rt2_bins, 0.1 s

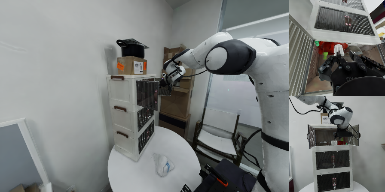R 757 -86 652, 60 51 -62, -65 76 0, 42. Camera 71 404 831, 84 -48 -26, -50 -87 -2

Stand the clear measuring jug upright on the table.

0 130 128 127 128 128 128 131
